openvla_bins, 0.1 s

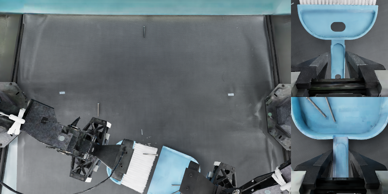R 170 260 738, -19 21 96, 34 -90 27, 23. L -123 153 718, 16 32 93, -31 91 -26, 24. Camera 815, -1 -28 -96

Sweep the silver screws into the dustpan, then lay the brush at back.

129 129 127 128 128 128 0 128 128 128 128 128 128 0
